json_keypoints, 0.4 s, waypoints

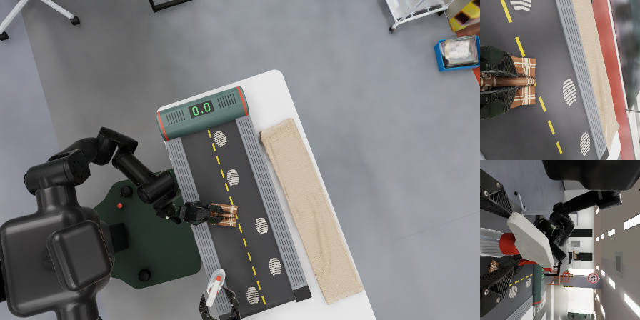R 332 -247 242, -15 99 -5, 99 15 0, 70. L 419 -10 81, 73 -27 -63, -34 -94 0, 12. Camera 490 21 1477, 4 12 -99, 97 -25 1
{"right": {"points": [350.0, -365.9, 248.8, 287.1, -254.4, 242.4, 376.1, -240.6, 242.5]}, "left": {"points": [330.9, 22.2, 155.8, 413.0, -25.2, 80.6, 424.0, 4.6, 80.5]}}

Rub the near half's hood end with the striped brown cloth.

{"right": {"points": [349.9, -365.9, 249.0, 286.8, -254.4, 242.5, 376.2, -240.6, 242.6]}, "left": {"points": [322.5, 82.1, 155.8, 409.7, 48.2, 80.0, 414.9, 67.5, 80.0]}}
